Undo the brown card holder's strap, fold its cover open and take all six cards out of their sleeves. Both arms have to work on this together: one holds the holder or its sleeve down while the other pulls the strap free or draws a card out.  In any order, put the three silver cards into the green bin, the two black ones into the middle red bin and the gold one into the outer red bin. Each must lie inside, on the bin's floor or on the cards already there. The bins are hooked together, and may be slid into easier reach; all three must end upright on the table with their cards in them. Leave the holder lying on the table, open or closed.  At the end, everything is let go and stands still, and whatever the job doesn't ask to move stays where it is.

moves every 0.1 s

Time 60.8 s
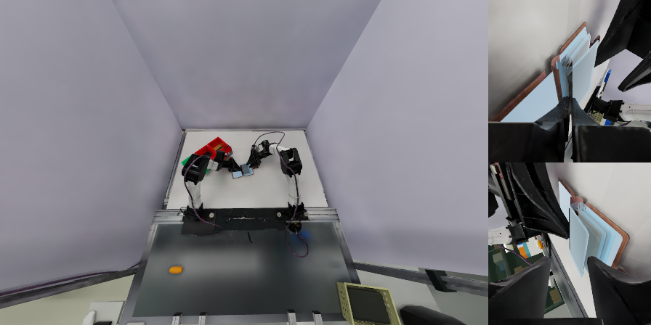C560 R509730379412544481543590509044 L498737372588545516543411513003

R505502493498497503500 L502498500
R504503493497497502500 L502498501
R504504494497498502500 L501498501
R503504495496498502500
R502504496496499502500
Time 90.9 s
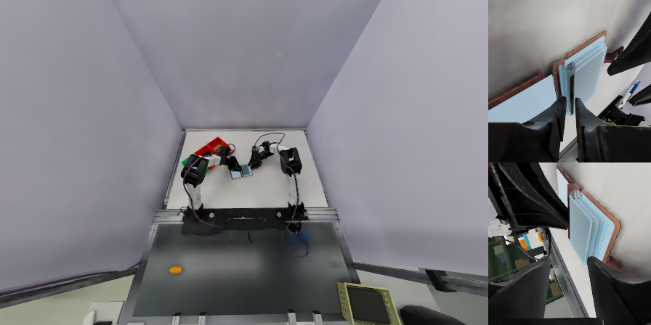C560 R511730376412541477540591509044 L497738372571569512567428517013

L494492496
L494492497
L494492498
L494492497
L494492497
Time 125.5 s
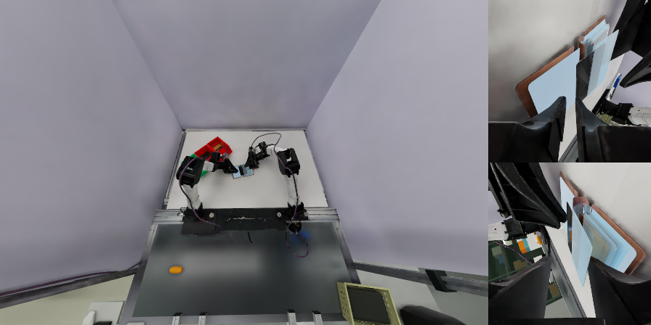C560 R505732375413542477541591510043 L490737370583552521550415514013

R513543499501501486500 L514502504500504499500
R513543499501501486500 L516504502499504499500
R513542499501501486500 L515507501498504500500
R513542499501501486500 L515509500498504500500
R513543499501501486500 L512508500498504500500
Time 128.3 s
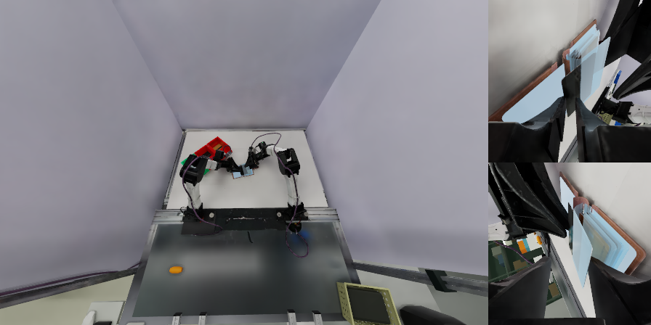C560 R505732375413542477541591510043 L495738372585551516549414510013

R513542499501501486500 L499502499
R513543499501501486500
R513543499501501486500 L499503500
R513543499501501486500 L499505500
R513542499501501486500 L499504500
R513543499501501486500 L499504500
R514543500501501486500 L499503500
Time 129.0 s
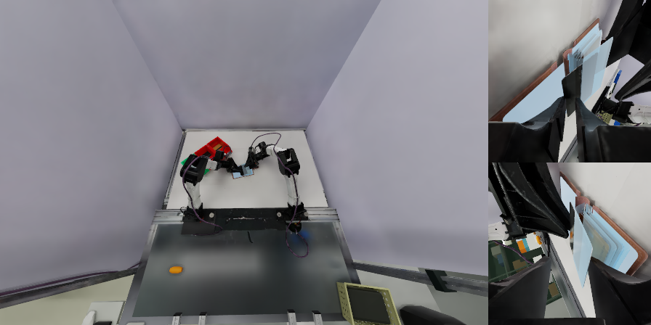C560 R504732375413542476541591510043 L495738371585551516550414511013

R514542500501501486500 L499502501
R515542500501501486500
R514543500501501486500
R514542500501501486500
R514542500501501486500
R514542500501501486500
R514542500501501486500
R514542500501501486500
R514543501501501486500 L500501501501499501495
R514543501501501486500 L500501501501499501495
R514543501502501486500 L500500501501500501493
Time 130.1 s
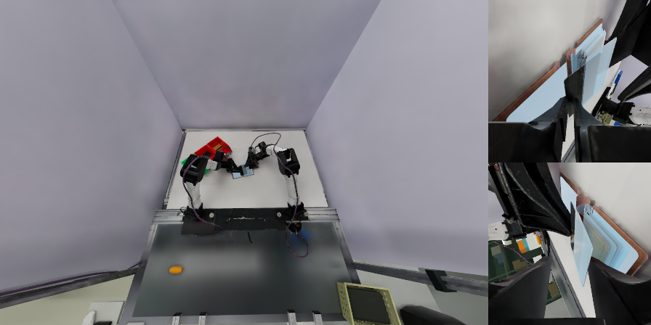C560 R504732375413542476541591510043 L495739371584552516550414512008

R514542501502501486500 L500499501501500500495
R514542501501501486500 L501499501501500500495
R515542500501501486500 L501499501501500500495
R514542500501501486500 L500499501501500500504
R514542501502501486500 L497498500
R514542501502501486500 L493498499
R514543501501501486500 L486498497
R514543500501501486500 L479499495
R514542500501501486500 L474498492
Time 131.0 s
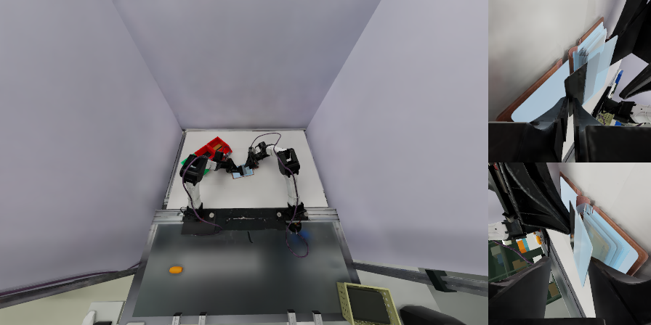C560 R504732375413542476541591510043 L493739371585551516550414511007

R514542501501501486500 L471498491
R514543501501501486500 L471497491
R514543501501501486500 L473496492
R514542501502501486500 L477496494
R514542501502501486500 L483495496498499500504
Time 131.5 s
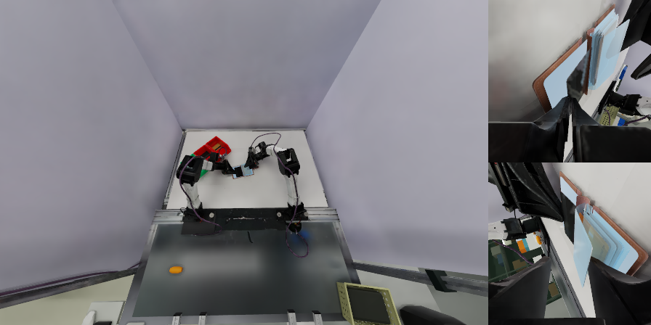C560 R504732375413542476541591510043 L486740368584551515551414509004

R514542501501501486500 L488494498
R514543501501501486500 L487486498498498500504
R514543501501501486500 L484478498
R514543501502501486500 L484479499
R514542501502501486500 L488480502
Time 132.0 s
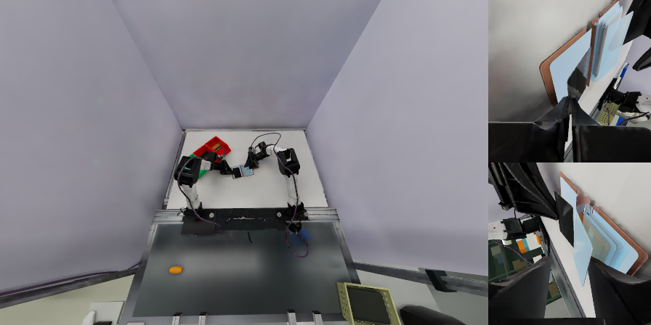C560 R504732375413542476541591510043 L483739366583554514552416511003

R514542501501501486500 L492483504
R515543500501501486500 L495484504501499497500
R515542501501501486500 L495483506501498496500
R514542501502501486500 L496483507502498496500
R514543501502501486500 L497483507502498496500
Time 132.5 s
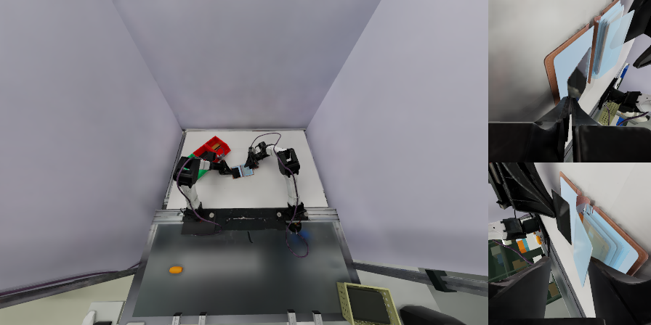C560 R504732375413542476541591510043 L481738366583554515553416512003

R514543500501501486500 L499486505502499496500
R514543501501501486500 L502490502501501497500
R515542500501501486500 L504494499500502497500
R514542500501501486500 L504495499500502497500
R514543501501501486500 L504496500
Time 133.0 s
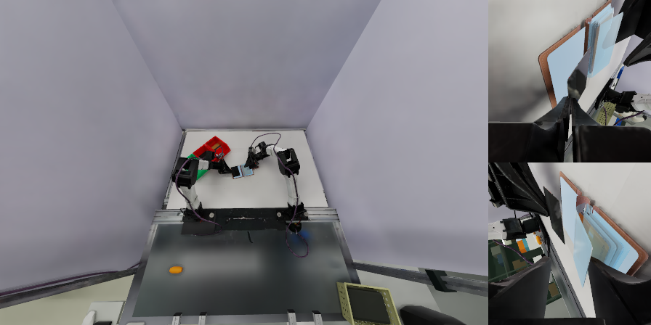C560 R504732375413542476541591510043 L480735367584552516551415512003

R514543501502501486500 L503497501
R514543501502501486500 L502498502
R514543501501501486500 L502499502
R514543500501501486500 L502500502
R515542500501501486500 L501500502
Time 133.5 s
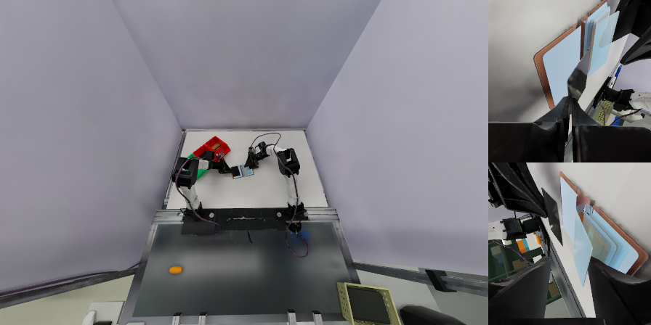C560 R504732375413542476541591510043 L481735367584551515550414512003

R514543500501501486500
R514543501501501486500 L500501502
R514543501501501486500
R514542501501501486500
R514543501502501486500 L500502500
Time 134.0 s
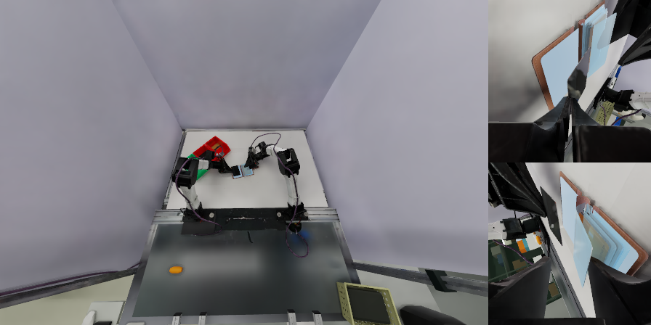C560 R504732375413542476541591510043 L481734367585551516550414510003

R514543501502501486500 L499502499
R514543501502501486500 L500502499
R515543500501501486500 L499502499
R512531500500501490500 L497486500
R509520500499501494500 L493470501500500501500
R505509500499500498500 L492466503508503503500
R502499501498500502500 L489467504517506505500
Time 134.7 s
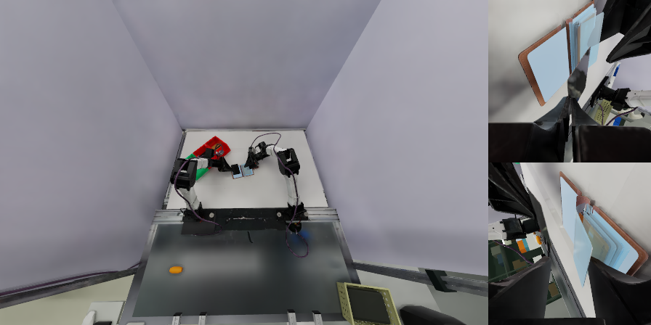C560 R504732375413542476541591510043 L481728369585551517550414507003

R502500501 L486477505522507507500
R503501501 L483488504523508509500
R502494501499500500500 L482492506524508511500
R502488501499500498500 L480492510526508512500
R496480499 L479490513528508513500
